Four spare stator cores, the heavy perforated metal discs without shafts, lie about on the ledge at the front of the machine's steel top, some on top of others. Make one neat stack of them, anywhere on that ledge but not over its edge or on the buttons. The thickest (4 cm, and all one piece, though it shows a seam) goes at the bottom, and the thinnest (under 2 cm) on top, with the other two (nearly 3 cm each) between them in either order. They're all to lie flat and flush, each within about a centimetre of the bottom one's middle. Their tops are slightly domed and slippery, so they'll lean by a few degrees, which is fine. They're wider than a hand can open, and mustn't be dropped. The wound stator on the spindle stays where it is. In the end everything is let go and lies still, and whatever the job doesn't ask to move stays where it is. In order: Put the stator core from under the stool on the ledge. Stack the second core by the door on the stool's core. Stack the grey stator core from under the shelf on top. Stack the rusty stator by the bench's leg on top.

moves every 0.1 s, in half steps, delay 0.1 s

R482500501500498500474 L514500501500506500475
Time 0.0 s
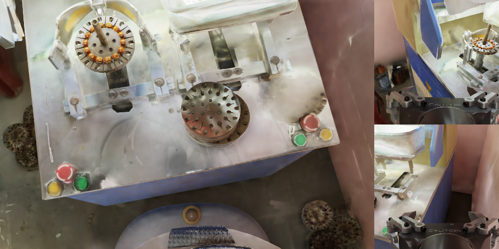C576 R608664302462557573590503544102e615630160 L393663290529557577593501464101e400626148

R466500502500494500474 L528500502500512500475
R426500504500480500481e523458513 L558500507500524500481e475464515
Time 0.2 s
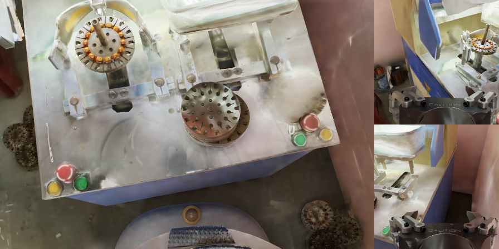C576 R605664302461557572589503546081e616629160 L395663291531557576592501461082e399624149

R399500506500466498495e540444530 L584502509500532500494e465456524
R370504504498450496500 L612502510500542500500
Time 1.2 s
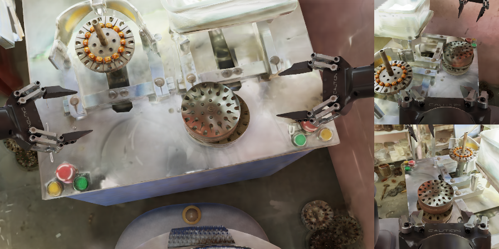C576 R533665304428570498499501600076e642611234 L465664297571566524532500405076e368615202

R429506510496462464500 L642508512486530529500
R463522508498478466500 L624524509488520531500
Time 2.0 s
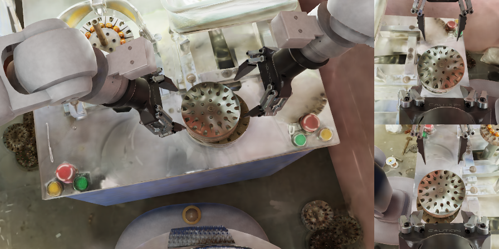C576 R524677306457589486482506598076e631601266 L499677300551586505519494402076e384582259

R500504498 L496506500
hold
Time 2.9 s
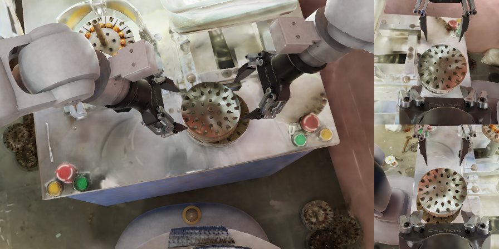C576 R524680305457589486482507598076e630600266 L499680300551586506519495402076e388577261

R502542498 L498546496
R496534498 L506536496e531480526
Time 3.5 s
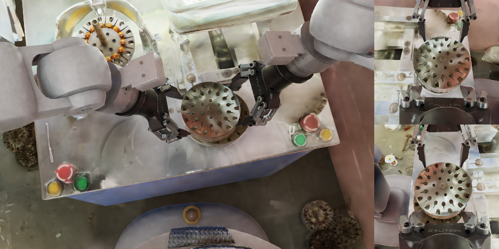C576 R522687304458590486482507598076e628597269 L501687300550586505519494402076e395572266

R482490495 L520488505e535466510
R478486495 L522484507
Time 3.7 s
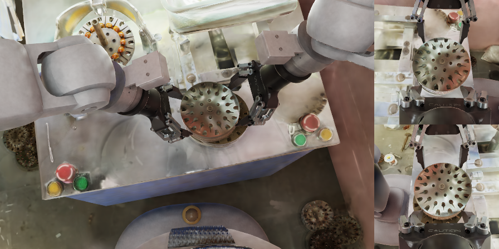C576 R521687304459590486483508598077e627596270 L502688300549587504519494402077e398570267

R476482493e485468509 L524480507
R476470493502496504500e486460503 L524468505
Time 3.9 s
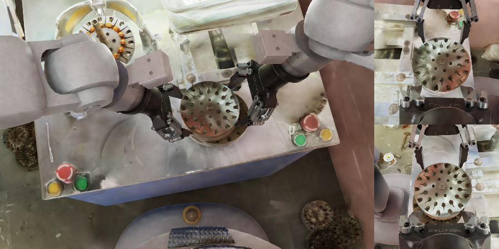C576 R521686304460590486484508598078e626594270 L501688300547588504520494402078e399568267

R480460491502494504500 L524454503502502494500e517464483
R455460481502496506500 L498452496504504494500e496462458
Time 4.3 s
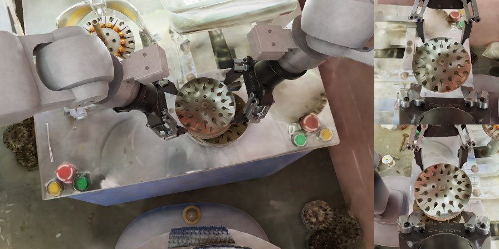C576 R515681304459591488485506599079e622589273 L496682299546588505520496402079e397563259

R369488452504494508500e420452567 L410480465504502494500
R359510446506492506500 L400504456504500494500
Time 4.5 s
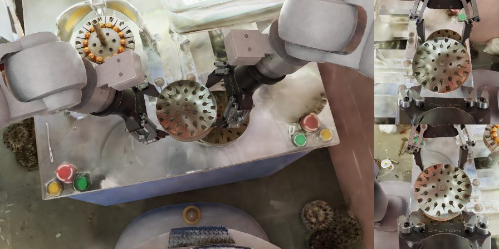C576 R503681301458590489485505599079e615585279 L484682296545589507519497402079e389566248

R355526446504492508507 L396522456506500494500e429542378
R369546446502494508500 L412542459504502494507e449542405
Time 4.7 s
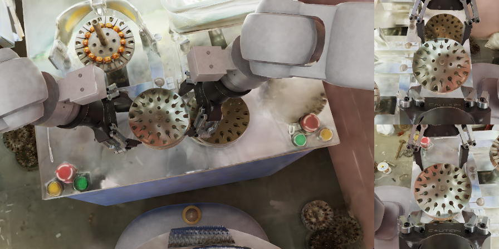C576 R490684297457590491484502599079e606586288 L471685292544589509520500402079e382569237

R386558455502494508500e388504570 L428554466
R426560468500494506500e409492545 L467558478500502494500
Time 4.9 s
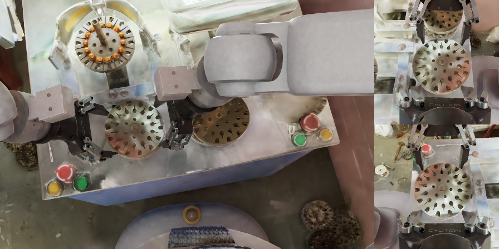C576 R480692293456590491484501599079e596587295 L460692289544589509519501402079e378573230

R459558482500496504500 L498554492502500494500
R475540489500498506500 L516536499502502494500
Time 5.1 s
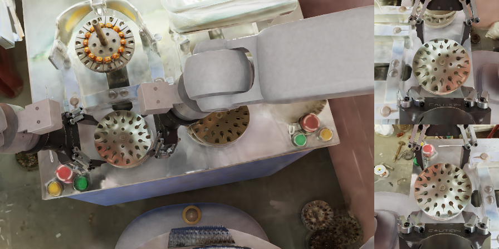C576 R477699292457590492483501599079e589588298 L458699288543590509520501402079e376577230

R479526489498498506500e465486510 L520524499502502492500
R480504493500498506500e472474502 L522504505504502492500e492518504
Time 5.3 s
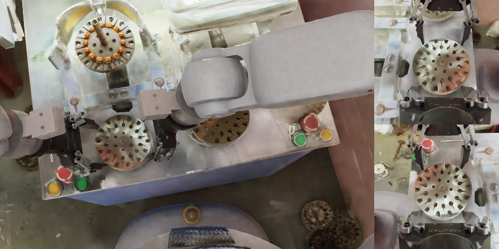C576 R477703291457590491483502599079e587588300 L457703287544590509519500402079e375579232

R482492495500496506500 L522490505502502494500
R480486493500498506500 L522486505502502494500
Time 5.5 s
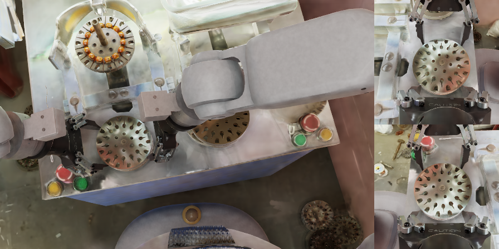C576 R477704292457590491483501598079e585586300 L458703287544589509520500402079e375579232

R480486491500498506500 L520486503502502494500
R478486491500498506500 L520486501502502494500
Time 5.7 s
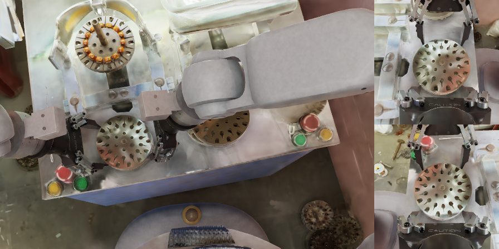C576 R477704292457590492483501599079e585586300 L458703287544589509520500402079e375580232

R478486491500496506500 L522488501502502494500
R480486491500496506500 L522488501502502494500
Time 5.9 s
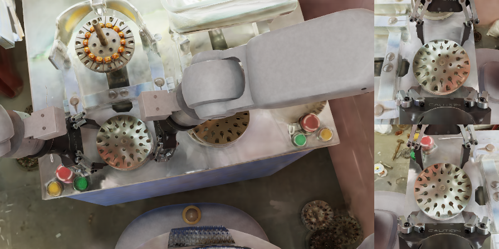C576 R477704292457590492483501599079e585586300 L458703288544589509520500402079e375580232

R480486491500498506500 L520488501502502494500
R478486491498498506500 L520486501502502494500
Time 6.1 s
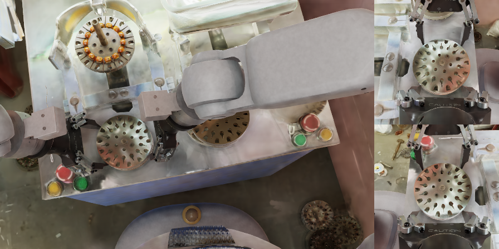C576 R477704292457590492483501599079e585586300 L458703288544589509520500402079e375580232

R479486489498498506500 L522486501502502494500
R480486491500496506500 L522488501502502494500
R480486491500496506500 L522488501502502494500
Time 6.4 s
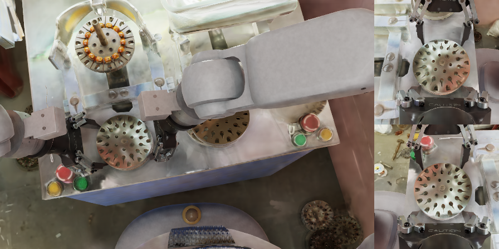C576 R477704292457590492483501599079e585586300 L458703288544589509520500402079e375580232

R479486489500498506500 L520488501502502494500
R481490487498498506500 L522490499502502494500
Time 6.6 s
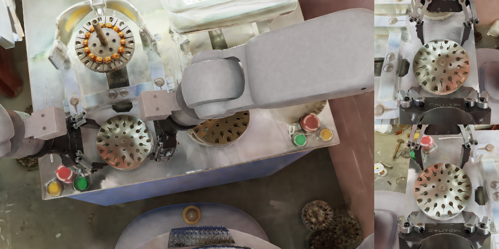C576 R477704292457590492483501599079e585586300 L458703288544589509520500402079e375580232

R481492485498496508500 L522494497502502494500
R481492487500496508500e478476499 L522496497502502494500
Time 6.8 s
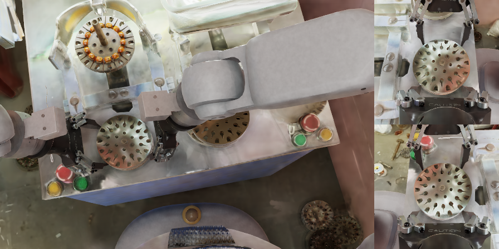C576 R477704292457590492483501599079e584585300 L458704287544589509520500402079e375580233

R481494487500498506500e472470498 L522496497502502494500
R481496485 L522496497502502494500
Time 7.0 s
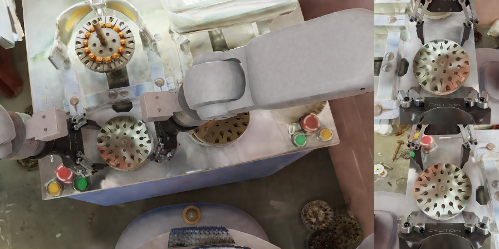C576 R477705292457590492483501599080e583584300 L458704287544589509520501402080e375580233

R500500500500500500500 L500500500500500500500
R500500500 L500500500
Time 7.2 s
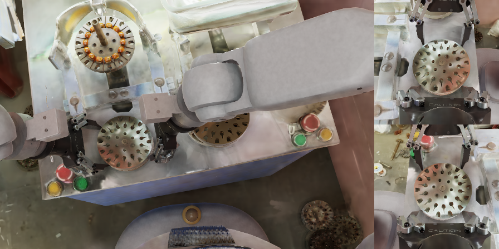C576 R477705292457590492483500599080e582582300 L458705287544589510520501402080e375580233

hold
R496500498 L504498500
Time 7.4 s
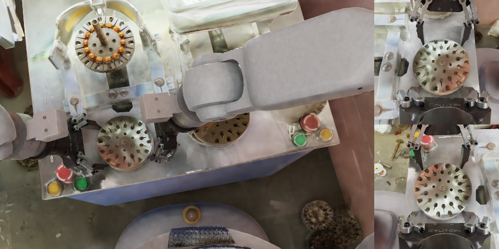C576 R477705292457590492483500599079e582582299 L458705287544589509520501402080e375580233

R496500498 L504498500
R500498498 L500498500
R504498498 L496500498
R510480501 L490482497
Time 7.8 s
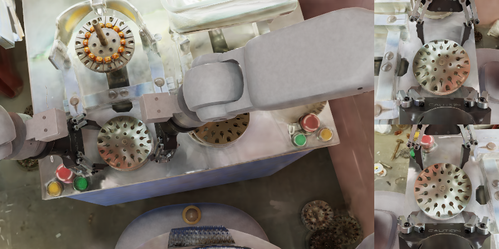C576 R477705292456590492483500599078e583582299 L458704287544589510520501402079e375580232

R514462501e505450476 L488464497
R536434508e529428454 L518436503
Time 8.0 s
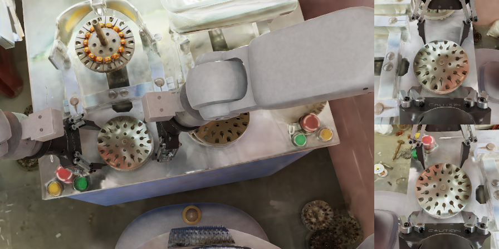C576 R478701292456589491483501599077e584578297 L457700287544589510519501402077e375578229

R559416515500498498514 L548418509498500498514
R593428527498500500500 L583428519
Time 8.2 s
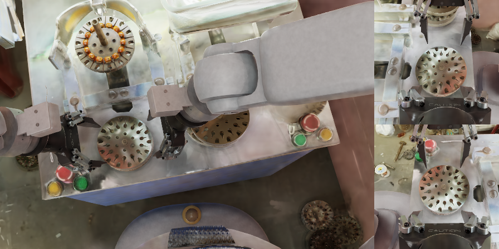C576 R484693292456589490482502598079e590572291 L462692288545589509520499402080e377575229

R614450533498500502496 L603450526498502498496
R630478534496502500489 L621476525496504496489
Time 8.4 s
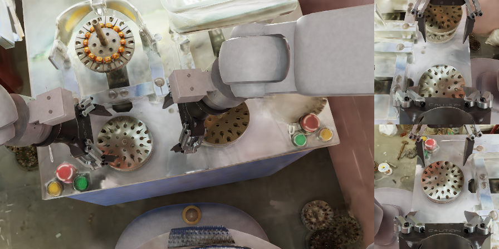C576 R496687296456589489481503598087e600569283 L472687290547588508520498402086e380572237

R636492534496502500490 L624494533498504498490
R628500533494502500500 L615502529498504498500e585470623
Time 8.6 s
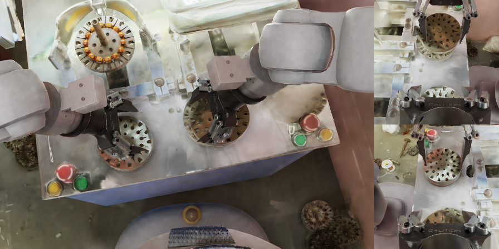C576 R510686298457589487481504598077e609569275 L485686294548588507520496402077e387568249

R618500535 L609502528498502498500e586476605
R586498529498502502500 L577504522
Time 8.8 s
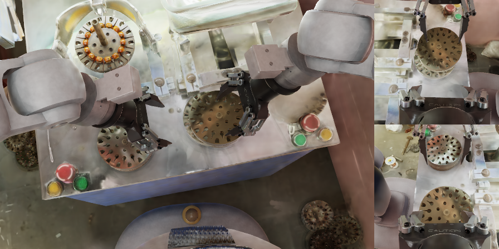C576 R522687301457589486480506598077e616571269 L497686296549587505520495402077e395566260

R561498520e536522468 L553502517500502500500
R529500512 L523500511
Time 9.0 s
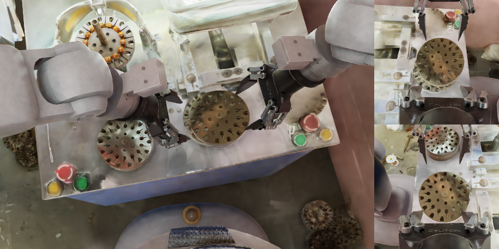C576 R528686303456589485481507598077e620572265 L503686298549587505519495402077e400566265

R508500506 L506500504
hold
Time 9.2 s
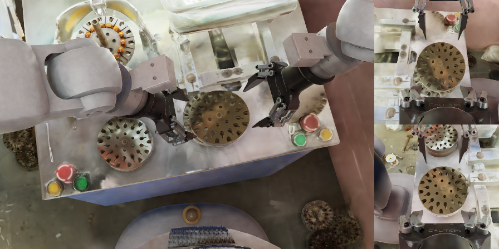C576 R530686303456588486482507598077e621573264 L503686298549587505519495402077e401566267

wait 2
R500506500502500498500 L498510502502500498500
R502514500504500496500 L498520500504500496500
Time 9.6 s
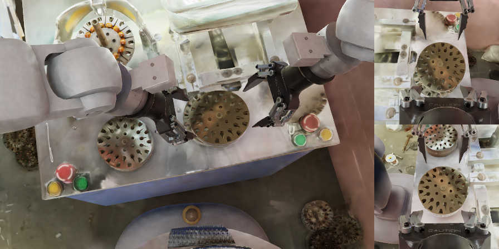C576 R530687304456589486482506598077e621573264 L504686299550587506518496402077e401566267

R502526498504498494500 L496534496504500496500
R502536496506498494500 L496542494506500496500
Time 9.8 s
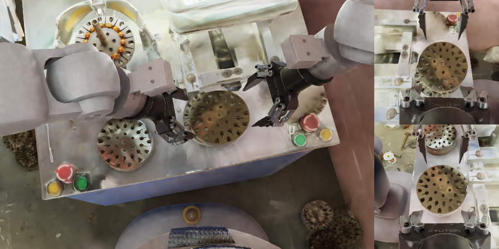C576 R530689304457590488481504598077e621573265 L504689299551586508518498402077e400568268

R498536496 L498542496
R494530492 L504536494
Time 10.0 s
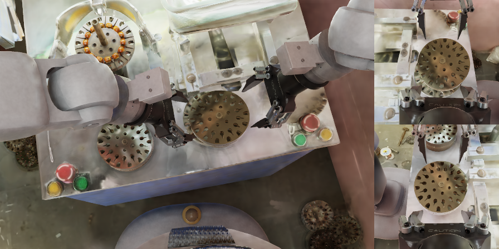C576 R530692304459590490481502598077e620574266 L504694298552585509519499402077e400571270

R490518493 L510520501
R486506495 L512506503
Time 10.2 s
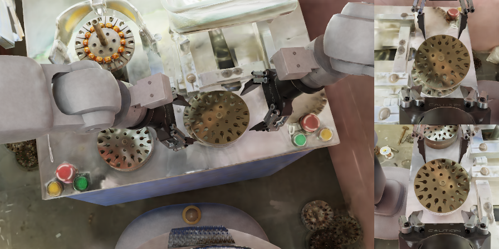C576 R529695304459591490481503598077e619574268 L504696298552585509519499402077e401572272

R482498495 L516496505
R482494495 L516492505
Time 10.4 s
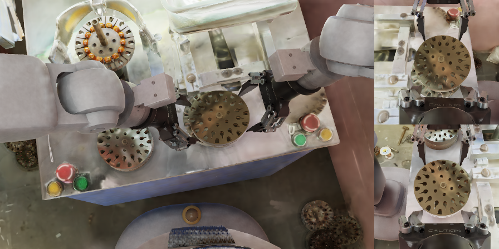C576 R528695303459591490481503598077e618574269 L506696298552585509519499402077e402572273

R482490495 L516490505
R478488495 L520486507
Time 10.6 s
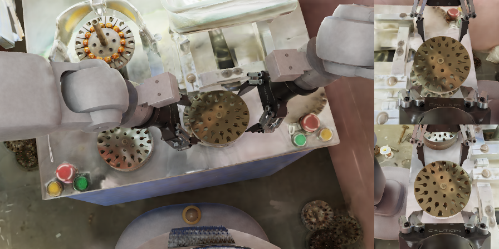C576 R527695303460591490482503598077e618573269 L506696298551586508519498402077e403572274

R476480495 L522476505
R476472495 L522468505
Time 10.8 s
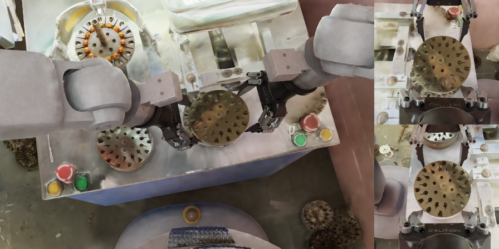C576 R527694303461592490482504598077e617573269 L506696298549587508520498402078e404571274

R466458492 L510452503502502494500
R455448485500498506500 L498444498502502494500
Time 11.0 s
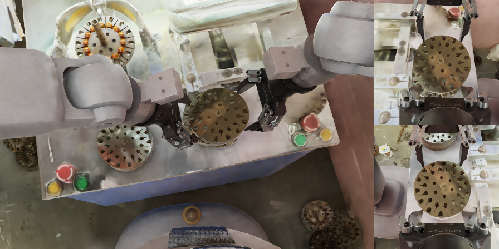C576 R526692303461592490483504598078e617572269 L505693299549587508520498402078e403569271

R421454479502496508500e483492515 L463450490502502494500
R392466470500496508500e464494538 L433462480
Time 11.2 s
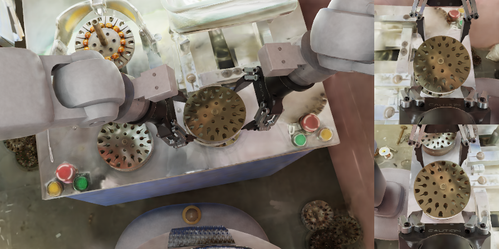C576 R521688303461592491484503599078e615571270 L500689298548587509519499402078e398568265

R366480460499496510500 L408476471502502496500
R354486458501496510500 L396484468502502498500
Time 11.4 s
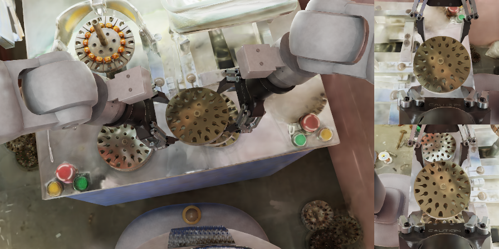C576 R510686301460591491484503599079e610570276 L488688296548587509519500402078e390568254

R352492455501494510500 L394490466500500498500
R356496458501494510500 L398494466500500498500
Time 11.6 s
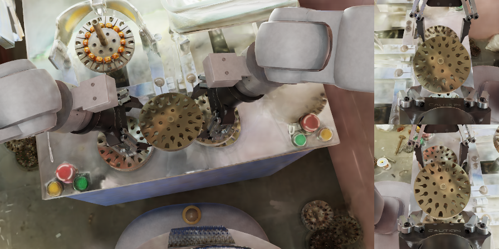C576 R496687297458591492484502599079e601570283 L475688293546588509519500402079e382571241

R374510461499494510500e398498560 L418510471
R394522468500494508500e401500550 L435524476502500496500
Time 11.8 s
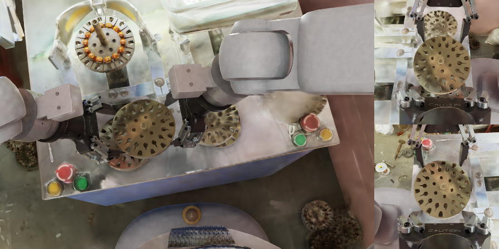C576 R485689294457590492484501599079e591570289 L464689290545589509519500402079e377575230

R429520478500496508500 L471520486
R457514485500496508500 L498514494502502494500
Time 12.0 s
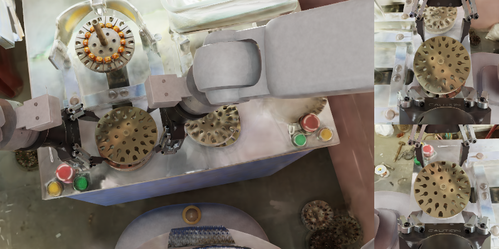C576 R479693293457590491483501598079e585571293 L458693288544589509520500402079e375577225

R473500490500498508500 L514502501502502494500
R477492491500498506500e486494501 L518494499500502492500
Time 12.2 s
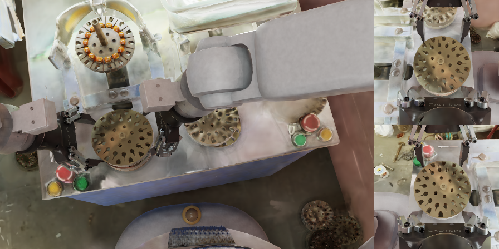C576 R478694292457590491483501598079e583572294 L457695288544589509519501402079e374578225

R478488491500498506500e488490499 L520488501502502492500
R478486491500496506500 L520488501502502494500
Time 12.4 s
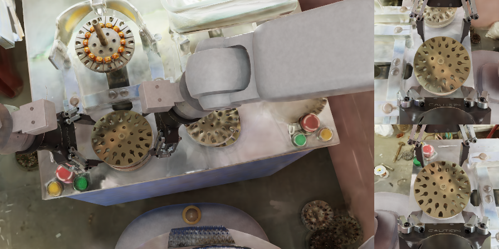C576 R478694292457590492483501599079e582571294 L457695288544589509519500402079e374578225

R480486491500496506500 L520488501502502494500
R480486491500496506500 L520488499502502494500
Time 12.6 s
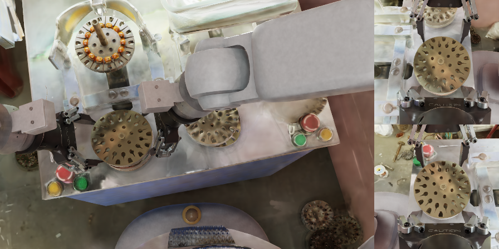C576 R478694293457590492483501599079e582571294 L457695288544589509520501402079e374578225

R478486491500496508500 L520488499502502494500
R479488489498498508500 L520488499502502494500
R481488489498498506500 L522488499502502494500
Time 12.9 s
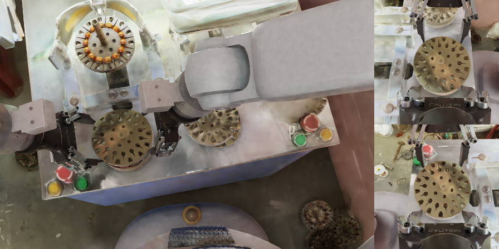C576 R478694293457590492483500598079e582571294 L457695288544589510520501402079e374578225

R481486489498498506500 L522488499502502494500
R481486489498498506500 L522488499502502494500
R481490487500498506500 L522492497502502494500
R481494487500496506500 L522496495502502494500
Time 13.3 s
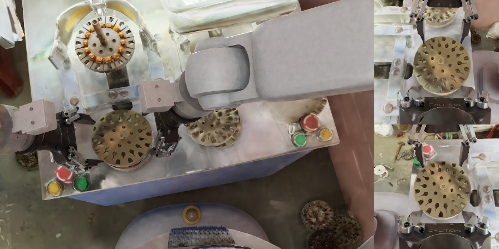C576 R478694293457590492483501599079e582571294 L457695288544589510520501402079e374578225

R481496483498496506500 L522498493500502494500
R481496483498496506500 L522498493500502494500
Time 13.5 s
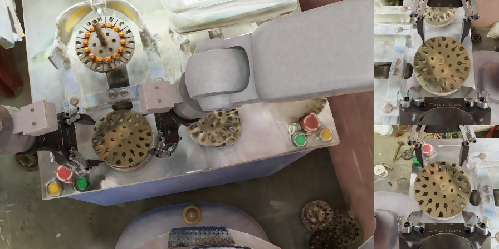C576 R478695292457590492483501598079e582571294 L457696288544589510520501402079e374579225

R481494485500498508500 L522496495502502494500
R481494485500498508500 L522496495502504494500
